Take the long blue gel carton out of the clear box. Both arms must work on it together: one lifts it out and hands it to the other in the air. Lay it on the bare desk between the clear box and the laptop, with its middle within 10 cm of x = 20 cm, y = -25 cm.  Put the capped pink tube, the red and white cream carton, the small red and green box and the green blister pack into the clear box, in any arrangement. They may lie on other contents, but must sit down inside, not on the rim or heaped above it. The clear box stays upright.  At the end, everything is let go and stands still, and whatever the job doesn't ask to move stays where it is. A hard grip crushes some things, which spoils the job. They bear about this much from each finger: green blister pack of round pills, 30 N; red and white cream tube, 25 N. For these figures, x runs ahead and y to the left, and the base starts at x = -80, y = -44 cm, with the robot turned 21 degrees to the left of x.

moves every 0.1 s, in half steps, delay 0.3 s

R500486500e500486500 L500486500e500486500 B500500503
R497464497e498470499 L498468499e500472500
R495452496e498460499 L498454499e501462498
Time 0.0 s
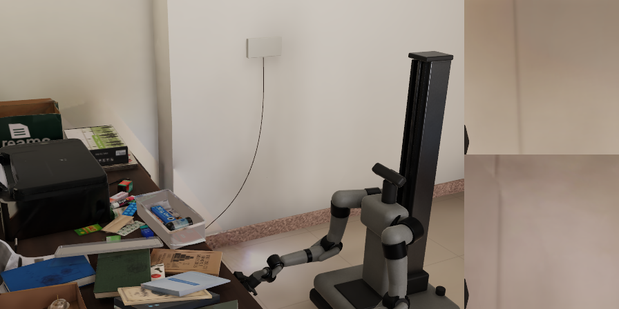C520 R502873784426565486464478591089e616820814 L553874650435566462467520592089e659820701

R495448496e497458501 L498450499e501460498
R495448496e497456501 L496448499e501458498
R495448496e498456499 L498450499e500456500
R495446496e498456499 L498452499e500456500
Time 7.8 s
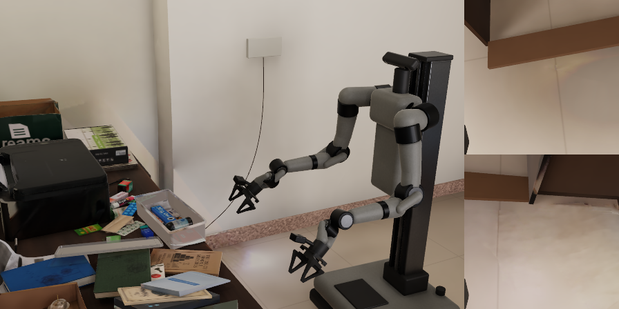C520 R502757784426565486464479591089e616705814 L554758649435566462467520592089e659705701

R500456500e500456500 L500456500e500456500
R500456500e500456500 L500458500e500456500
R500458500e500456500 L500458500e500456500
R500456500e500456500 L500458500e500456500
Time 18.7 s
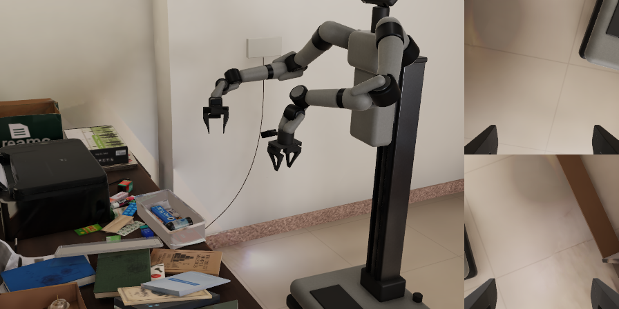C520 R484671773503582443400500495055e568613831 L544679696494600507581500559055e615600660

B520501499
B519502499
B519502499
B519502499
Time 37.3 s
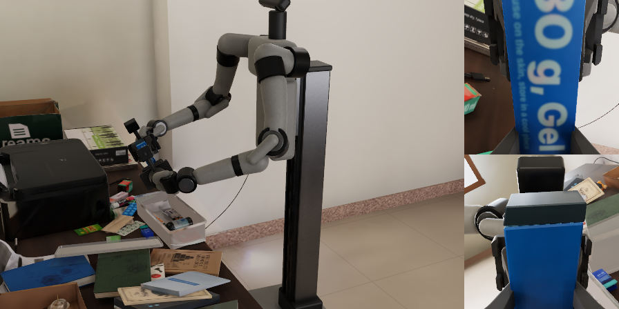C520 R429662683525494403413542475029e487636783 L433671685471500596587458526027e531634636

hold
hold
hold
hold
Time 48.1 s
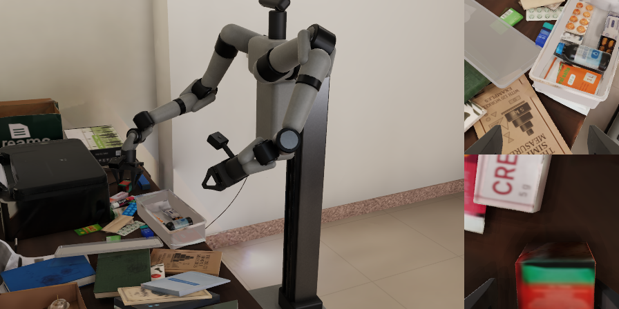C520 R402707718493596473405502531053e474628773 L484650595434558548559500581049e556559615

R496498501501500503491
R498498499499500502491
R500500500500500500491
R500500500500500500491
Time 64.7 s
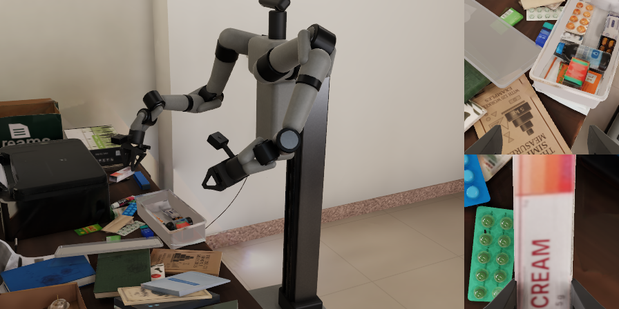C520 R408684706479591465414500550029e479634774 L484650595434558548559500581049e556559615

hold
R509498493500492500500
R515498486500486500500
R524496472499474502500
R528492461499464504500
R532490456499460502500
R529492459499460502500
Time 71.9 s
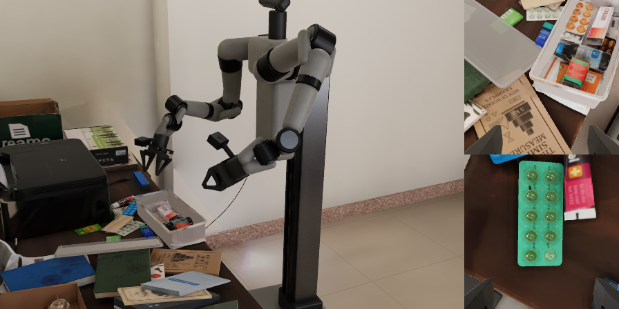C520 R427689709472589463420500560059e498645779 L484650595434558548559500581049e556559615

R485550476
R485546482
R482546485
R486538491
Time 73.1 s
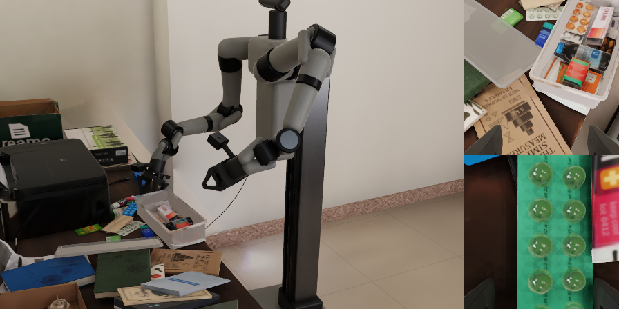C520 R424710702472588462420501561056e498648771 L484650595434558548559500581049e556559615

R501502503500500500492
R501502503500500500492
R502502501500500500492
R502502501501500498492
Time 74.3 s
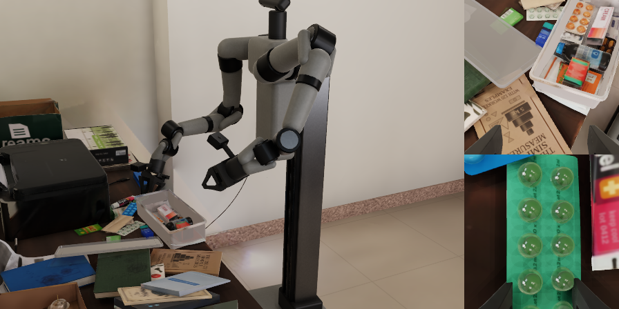C520 R423710701471588461420501560033e499648770 L484650595434558548559500581049e556559615

R501460504
R501418504
R496382494
R492394493
R489420494
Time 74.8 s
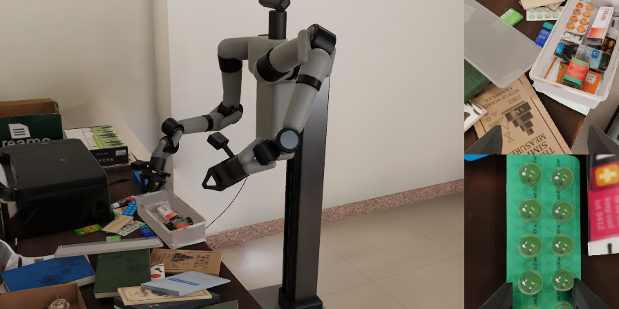C520 R425707703473589464421501561033e498648772 L484650595434558548559500581049e556559615

R497460497
R499480496
R499490497
R499492497
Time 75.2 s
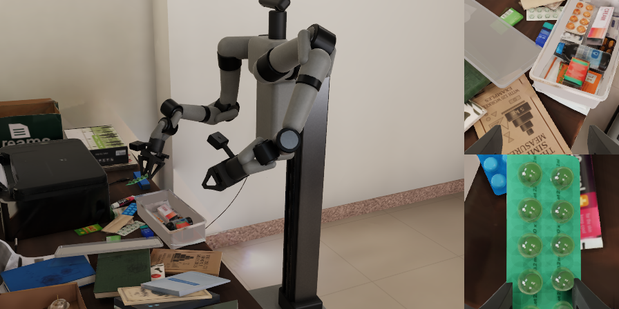C520 R424690702472589463421500561033e495646773 L484650595434558548559500581049e556559615

R499492497
R499490497
R498492499
R498492499
R499494497
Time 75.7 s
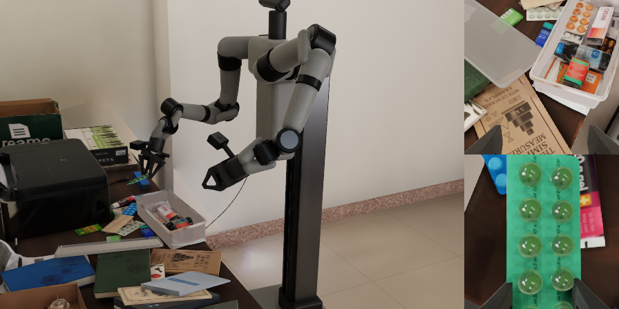C520 R424690702473589463421501561033e495646773 L484650595434558548559500581049e556559615

R500496500
hold
hold
hold
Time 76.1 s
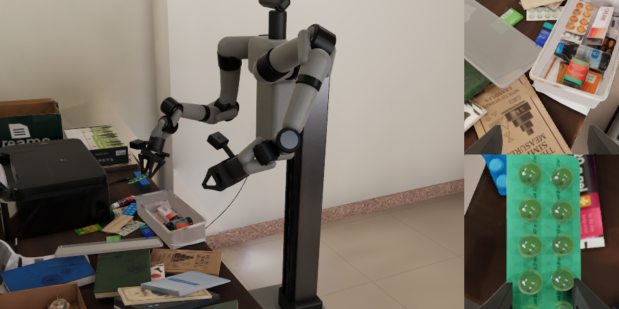C520 R424689702473589462420501561033e494645774 L484650595434558548559500581049e556559615

hold
R503498492500494500500
R503498484500486500500
R505498472501474503500
R508500465501464503500
R508500465499462502500
R501498466501462503500
R504498463501462503500
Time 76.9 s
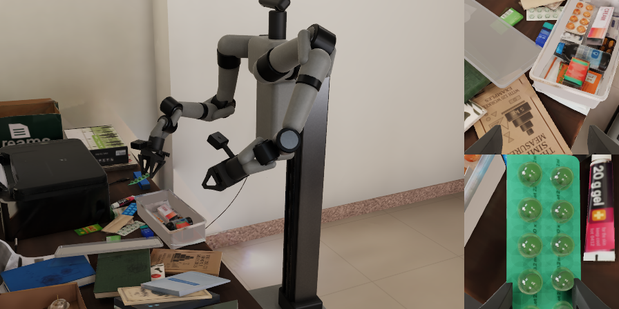C520 R425688699476588460415501553033e491643775 L484650595434558548559500581049e556559615

R505496461501460503500
R499496466501462504500
R499496466501462504500
R502498465501462503500
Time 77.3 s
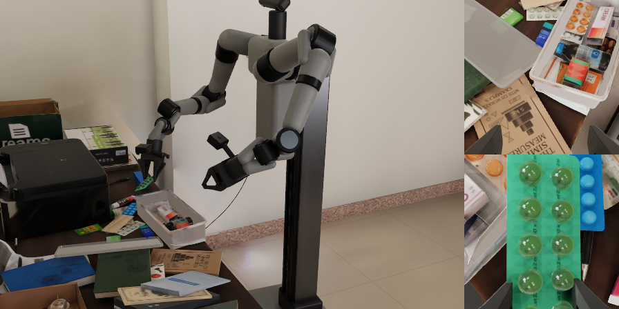C520 R429689689491588453403502524033e481633778 L484650595434558548559500581049e556559615

R503498461501460503500
R502494456499460504500
R506492453499460504500
R509496456499460502500
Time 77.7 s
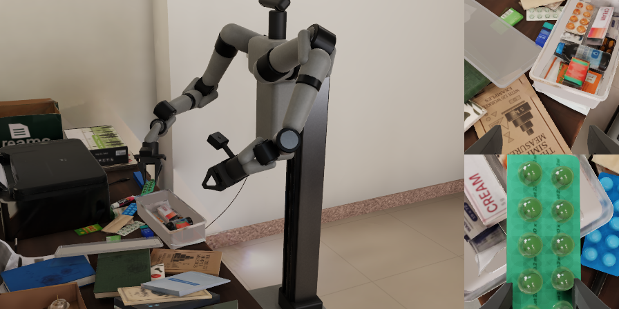C520 R430689683503588453400502496033e474626776 L484650595434558548559500581049e556559615

R509496456499460502500
R509498456499462504500
R512502453499462504500
R519524452499472502500
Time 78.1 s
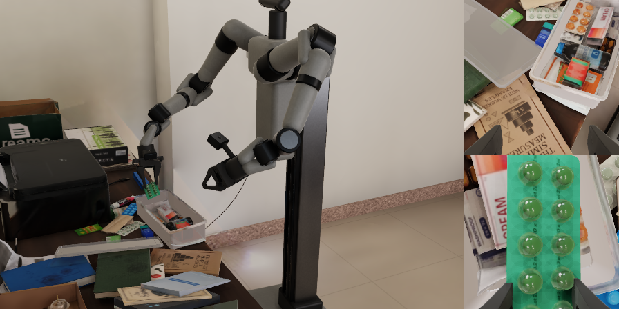C520 R432688674516588455405501469033e469621769 L484650595434558548559500581049e556559615

R524542449500484500500
R523554465500492500500
R519556481
R511548493
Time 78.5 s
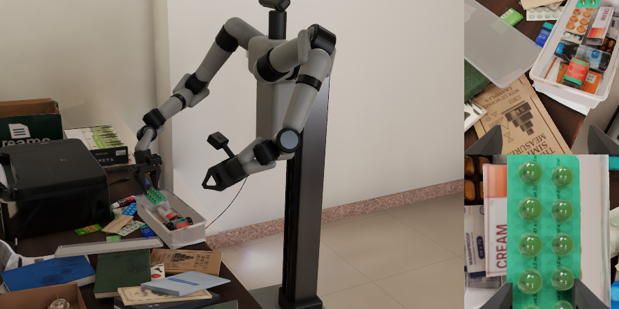C520 R433691666523588459413499450033e467620761 L484650595434558548559500581049e556559615

R503538499
R499516496499500502514
R499502491497500503514
R498500493497500503510
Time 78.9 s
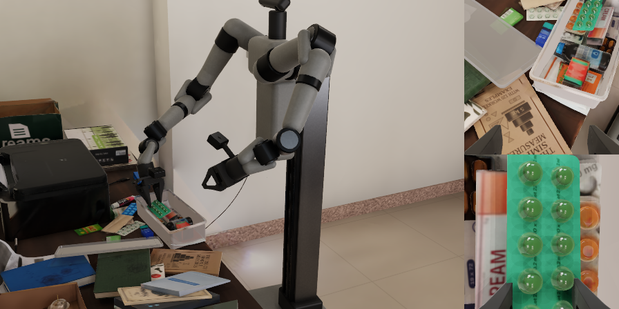C520 R437700663526588461415501447033e469623755 L484650595434558548559500581049e556559615

R499502497
hold
R501502496
R501502498
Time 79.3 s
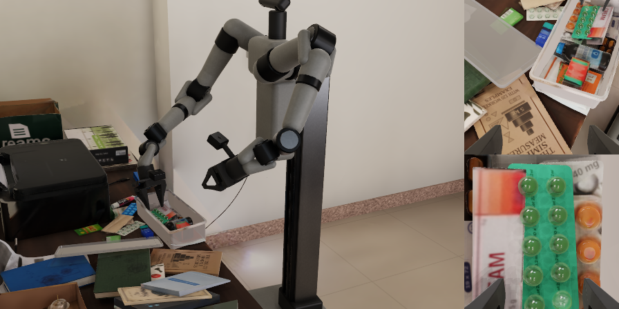C520 R437701663526588460415501447046e469624754 L484650595434558548559500581049e556559615

R500482500
R500462500
R497432503500504500500
R492416510503506499500
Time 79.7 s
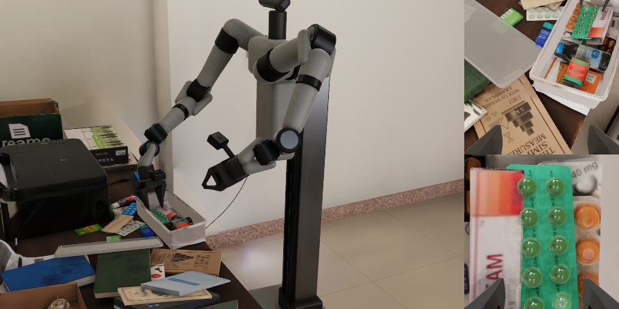C520 R437701662525588459415500447046e469624755 L484650595434558548559500581049e556559615

R481436523504516499500
R472468537504528499500
R471496547505534498500
R472506552503538497500
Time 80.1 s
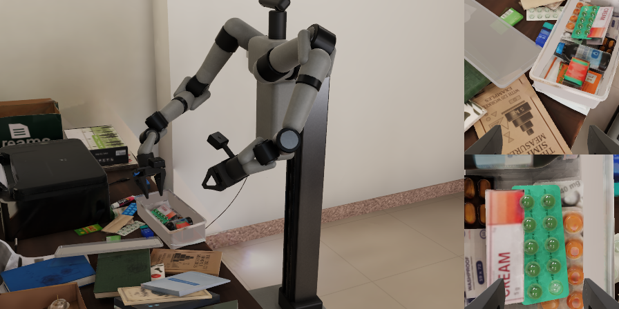C520 R436689662523588458413499451046e468621759 L484650595434558548559500581049e556559615

R469504546503538499500
R472502545503538499500e508504526
R472504545503538499500
R469502546503538499500
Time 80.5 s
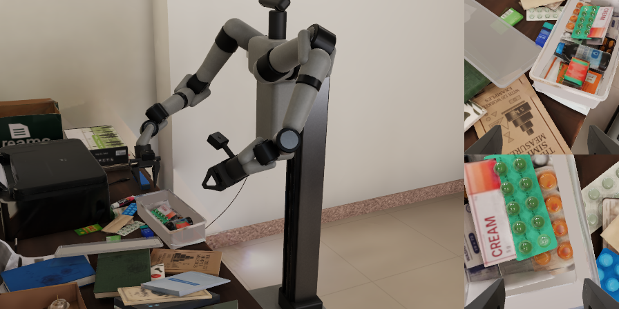C520 R430687670514589456405500469046e468621765 L484650595434558548559500581049e556559615

R469502546503538499500
R476504545503536497500
R477504543503536497500
R474502544503538497500
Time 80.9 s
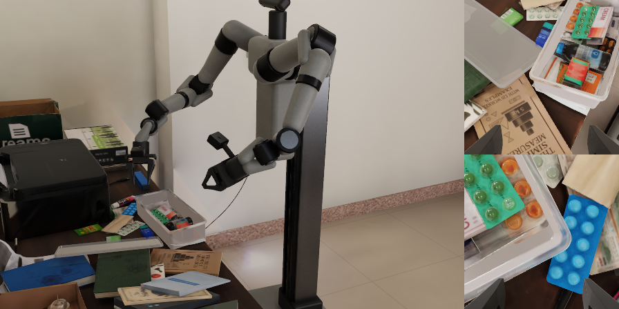C520 R423687678502589455400500495046e470623769 L484650595434558548559500581049e556559615

R475502542503536499500
R479504535501532498500
R492502518499522497500
R495502515499518496500
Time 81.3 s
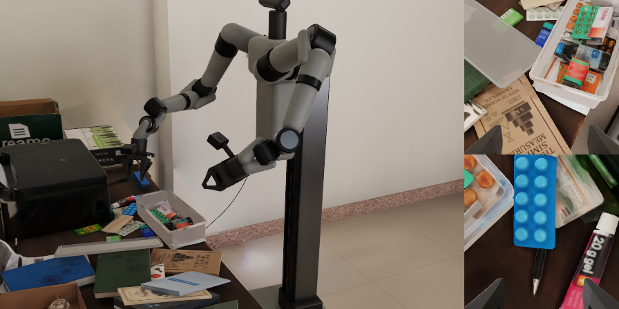C520 R415687690489591459403499525046e473628771 L484650595434558548559500581049e556559615

R493498514501516498500
R491496514501516498500
R497498509501512498500
R497498508499512497500
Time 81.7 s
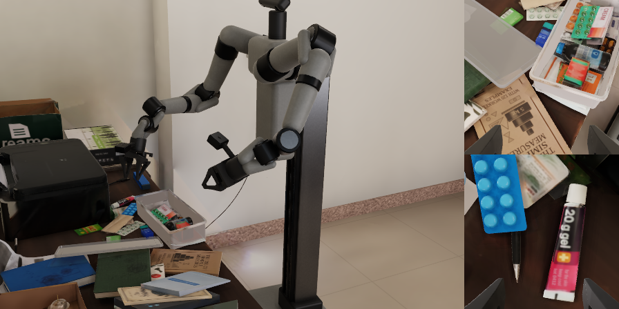C520 R412688695483591462409500541046e476632771 L484650595434558548559500581049e556559615

R499498504499508497500
R499498504501506498500
R497498508501508498500
R494500513500512500500
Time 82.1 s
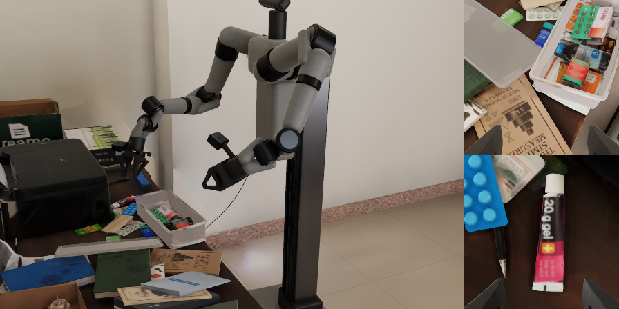C520 R410688698480591464413499549046e478634770 L484650595434558548559500581049e556559615

R497502508500508500500
R505500498e497496501
R503496497e495492502
R503496499
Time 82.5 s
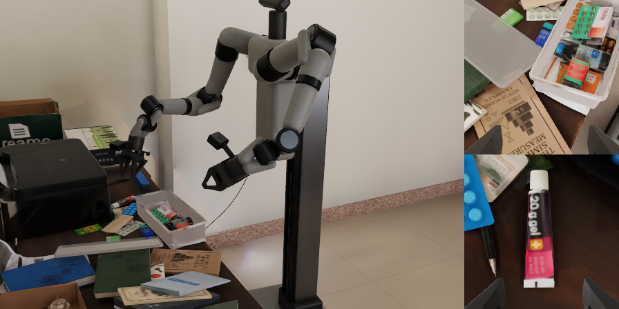C520 R408688700477591466416499554046e478635769 L484650595434558548559500581049e556559615

R499498504
R499496502
R499496502
hold
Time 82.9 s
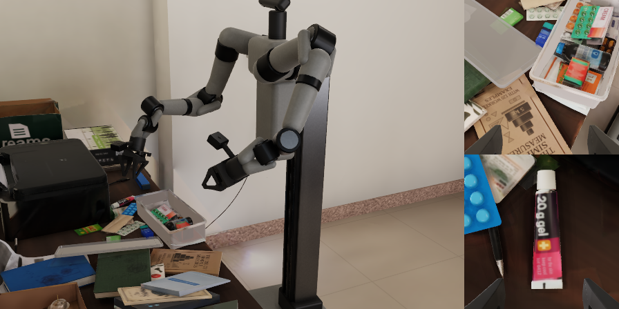C520 R409688699478591465416500554046e479635769 L484650595434558548559500581049e556559615

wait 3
R498518493501498498500
R494538487
R490558480499498497500
R491564470
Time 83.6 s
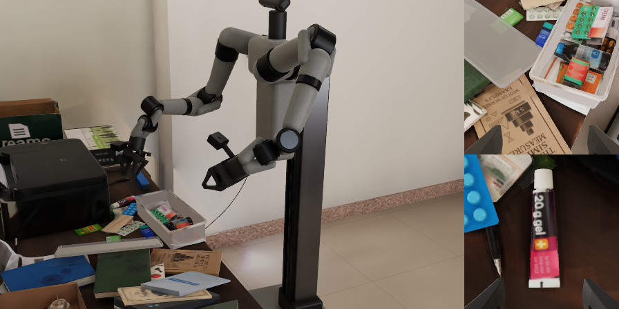C520 R409689700478591466416500554046e478635769 L484650595434558548559500581049e556559615

R494554475
R495548477
R494550481
R498544487
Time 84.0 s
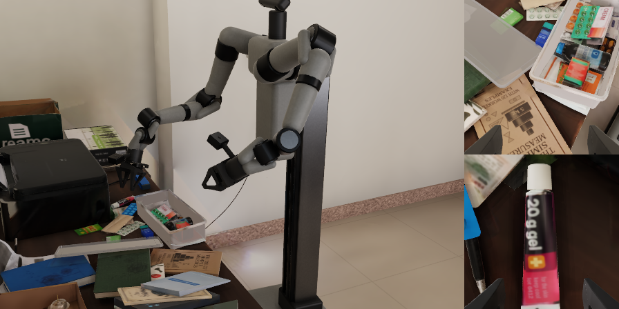C520 R407701698480592467416501554046e478635764 L484650595434558548559500581049e556559615

R498528487
R498510489497498501495
R498502495498498499495
R501502498498498499491
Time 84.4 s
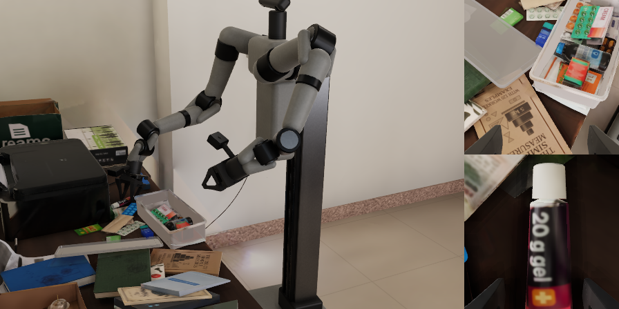C520 R407710695480592466415502553046e478636759 L484650595434558548559500581049e556559615

R501502498500500500491
R503502497498500499491
R503502499500500500491
R501500498500500500491
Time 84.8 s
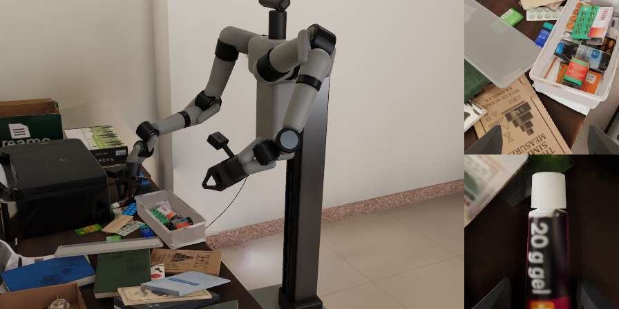C520 R406710694480592466415501553036e478636758 L484650595434558548559500581049e556559615

R501498498500500500491
R501500498500500500491
R500498500500500500495
R500498500500500500495
